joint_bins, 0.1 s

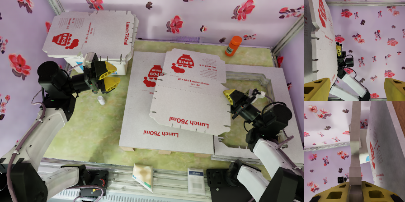R joints -24 64 14 45 -64 92, 298 -270 193, 76 64 -4, -11 6 -99, 8. L joints -1 76 47 30 74 -91, 319 134 310, 26 -96 0, 1 1 100, 58. Camera -6 10 803, 41 1 -91, -1 -100 -2

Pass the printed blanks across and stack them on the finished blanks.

134 131 138 122 129 128 0 128 128 128 128 128 128 159
